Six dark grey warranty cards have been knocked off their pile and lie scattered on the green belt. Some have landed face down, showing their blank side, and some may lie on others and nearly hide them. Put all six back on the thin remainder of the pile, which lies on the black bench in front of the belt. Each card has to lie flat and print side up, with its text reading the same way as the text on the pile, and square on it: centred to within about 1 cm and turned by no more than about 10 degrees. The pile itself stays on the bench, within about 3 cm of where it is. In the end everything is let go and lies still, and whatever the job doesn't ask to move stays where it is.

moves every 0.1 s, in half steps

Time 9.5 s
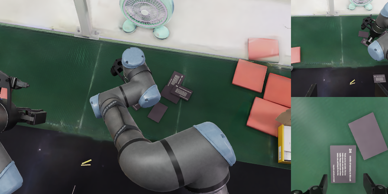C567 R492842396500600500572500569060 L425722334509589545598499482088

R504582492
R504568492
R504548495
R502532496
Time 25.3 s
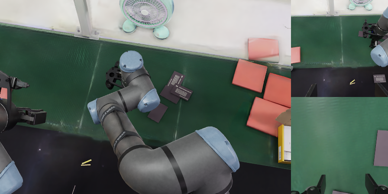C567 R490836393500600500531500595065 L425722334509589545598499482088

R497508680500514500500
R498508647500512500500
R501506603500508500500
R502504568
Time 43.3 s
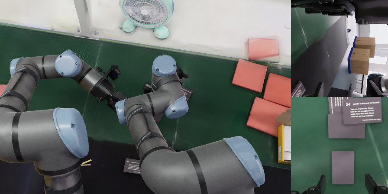C567 R516835386499600500586501450065 L493804363579526444526404492071

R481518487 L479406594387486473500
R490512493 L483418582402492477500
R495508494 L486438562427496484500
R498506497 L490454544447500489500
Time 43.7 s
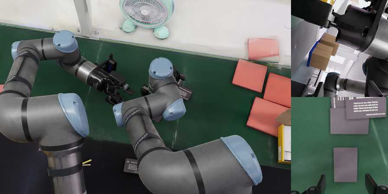C567 R514837384499600500586501450065 L491794373582494443516407533071

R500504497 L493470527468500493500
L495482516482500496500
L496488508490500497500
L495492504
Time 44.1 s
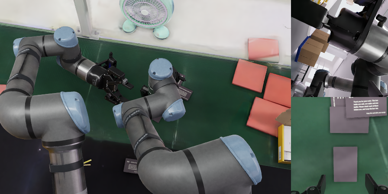C567 R514837384499600500586500450065 L491792375582487444514411543071

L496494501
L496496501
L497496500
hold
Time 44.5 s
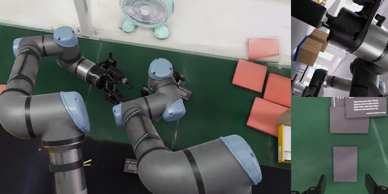C567 R514837384499600500586500450065 L490791375582486445514411543071

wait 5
R500510503
R501522502
R502548503
R505570504500500497500
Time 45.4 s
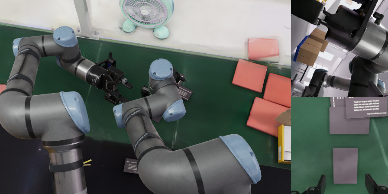C567 R514839385499600500586501450065 L490791375582486445514411543071

R507580503
R508584501
R506570498
R503556498
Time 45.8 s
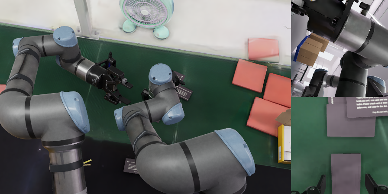C567 R515848385500600500586500450065 L490791375582486445514411543071

R503540498
R502526496
R502516496
R502510496
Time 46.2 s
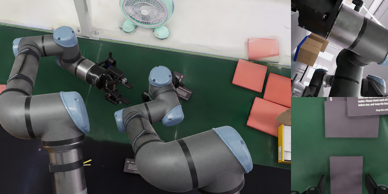C567 R515851385501600500586500450065 L490791375582486445514411543071

R502508496
R502506496
R500506497
R500504497
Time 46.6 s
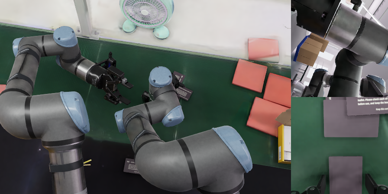C567 R515852385501600500586500450065 L490791375582486445514411543071

hold
hold
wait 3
R498498501500500500495
R498500501500500500495
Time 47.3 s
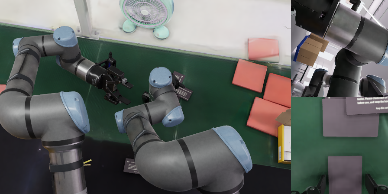C567 R515852385501600500586499450065 L490791375582486445514411543071

R498500501500500500489
R498500501500500500489
R500500503500500500489
R500500503500500500489
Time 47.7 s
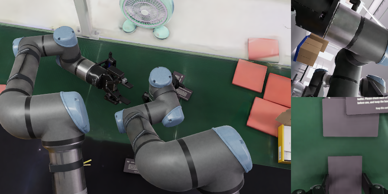C567 R515852385501600500586499450054 L490791375582486445514411543071

R498500501500500500494
R500500500500500500495
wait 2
R500490500 L497500482
R500478500 L493500463
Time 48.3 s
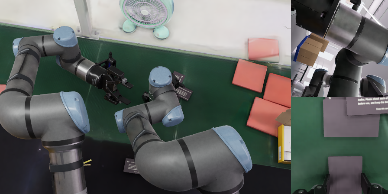C567 R515852385501600500586499450051 L490791375582486445514411543071

R496456495505502506490 L490500435
R494434492509504513490 L485496415
R487418482517510527490 L486496416
R484408475523516538490 L486496423
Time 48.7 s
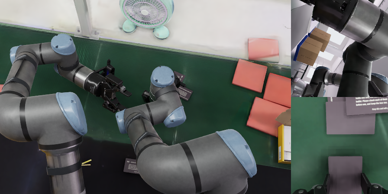C567 R514846384496600503585505448051 L489791366582486445514411543071

R479402468529520550490 L490496445
R476398460532524558490 L493498463
R474396457535526566490 L496498478
R472394454536526570490 L496498488
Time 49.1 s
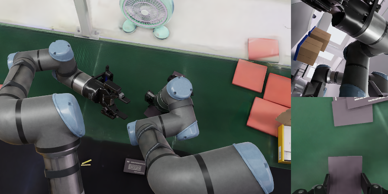C567 R511836380478596515578527443051 L488791361582486445514411543071

R470392452536526573490 L498498494
R472392451534524574490 L498498497
R471392450532524575490
R472390448531522577490
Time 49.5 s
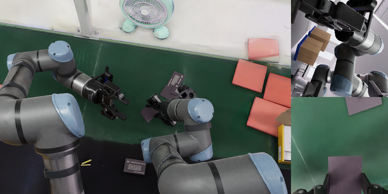C567 R507822375450580534555560442051 L488791361582486445514411543071

R472390448527520579490
R474392447527518579490
R473394446526516580490
R475394444524514581490
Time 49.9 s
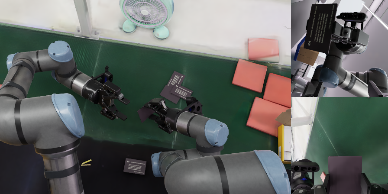C567 R504811370433558546531578446051 L488791360582486445514411543071

R475398444522510578490
R477402445521508576490
R480420452517506564490
R486436461513504552490
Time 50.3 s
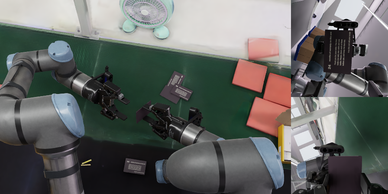C567 R500798364420527554498589454051 L488791361582486445514411543071

R490456473510502535490
R494470482506500523490
R497482490505500514490
R500490493503500508490
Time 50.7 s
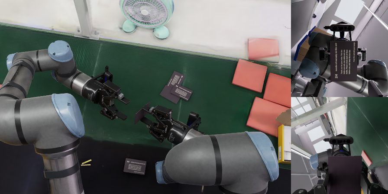C567 R499794361418515556487589456051 L488791361582486445514411543071

R500494497
R502496499
hold
hold
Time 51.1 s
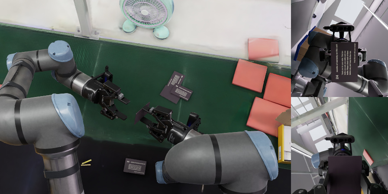C567 R499793361418514556486589457051 L488791361582486445514411543071

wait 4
L510498493
L518496487
L532492477
L545486467
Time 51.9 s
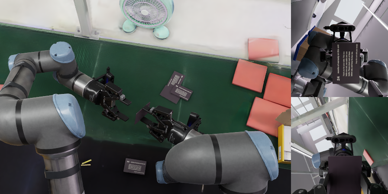C567 R499793361418514556486589457051 L490791359582485445514411544071

L550484464
L553484464
L544488468
L534490475
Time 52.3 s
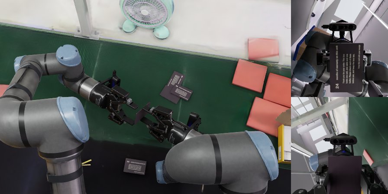C567 R499793361418514556486589457051 L496790355582485445514411544071

L523492484
L515494489
L508494494503500500484
L505496496503500500484
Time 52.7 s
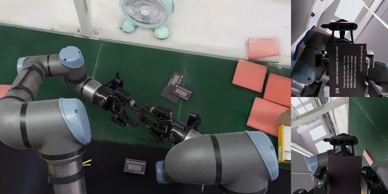C567 R499793361418514556486589457051 L498789354582486445514411543071

L502496499503500500477
L500498500501500502477
L498498501500500500484
L498500501500500500493
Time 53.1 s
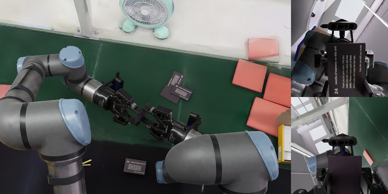C567 R499793361418514556486589457051 L498789353582487444514411543053

L498500501500500500495
hold
R500500497500500500514
R500500497500500500509
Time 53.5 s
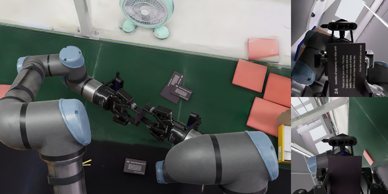C567 R499793361418514556486589457051 L498789353582487444514411543053

R519498489497500500509 L489502508
R535498480496500498509 L478504514
R559512492480502492500 L465518513517500503489
R575526508465504486500 L455534510532498507490
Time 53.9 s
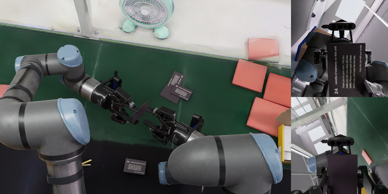C567 R503793360418516555487588454060 L496789355582488444514410541053

R584554541441510476500 L453554497559500514490
R591574568422516468500 L453566482580500519490
R591596595405526460500 L458578469601508523490
R593610611394532453500 L461586459613512527490
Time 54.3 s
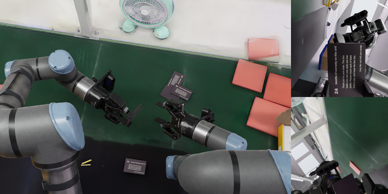C567 R512801367425541552492573432060 L490797353582510443521403512053

R594618622391542448500 L463592453621522531490
R595624631386550442500 L465594449625530533490
R596626636387558436500 L464596447625540536490
R598624639391564431500 L466596446621548538490
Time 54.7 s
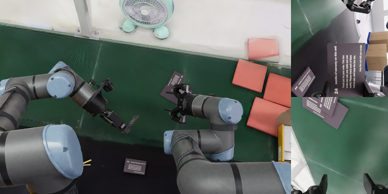C567 R523816383446575538489538408060 L486808346571549450531414461053

R597620637399570425500 L466594446617558542490
R595618634408572424500 L464594447613564544490
R582600616427564430500 L464592447606572547490
R570584600441556436500 L464592447599578552490
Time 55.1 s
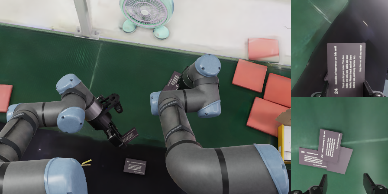C567 R534830399481597513468506405060 L482820340548581465528449419053

R552560571460542452500 L464590447591582558490
R536542550473530466500 L464588447585586562490
R522526531485518479500 L467576455569578558490
R513514518491510487500 L472564461558568552490
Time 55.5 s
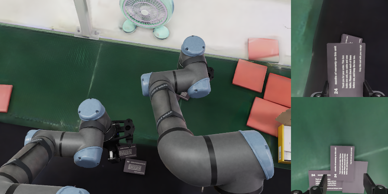C567 R539836406498600501455500411060 L478831333517598486504485401053

R507508510495504494500 L479544471541552539490
R502504506 L485532479528536529490
R501504504 L491520484516524518490
L496514491508514511490
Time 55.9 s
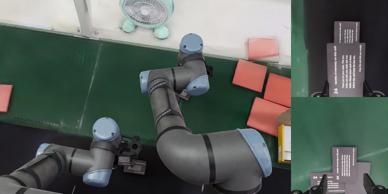C567 R540837407500600500454500411060 L475835331502600499487499401053

L498508494505508506490
L499506496
L499504496
L499504496
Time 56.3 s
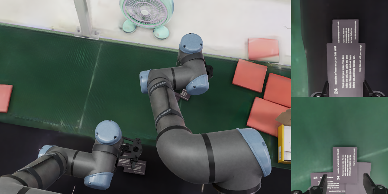C567 R540837407500600500454500411060 L475835331500600500485500401053

L500504497
hold
hold
hold
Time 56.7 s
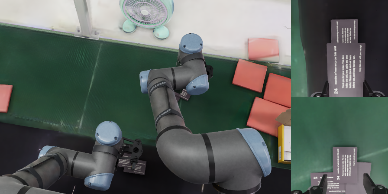C567 R540837407500600500454500411060 L475836330500600500485500401053

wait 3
R504510495498500501500 L510508497
R506522495497500502500 L519518496
R511546492492502503500 L538538495
R519568489491502504500 L554554493
R519576489491502504500 L557564493
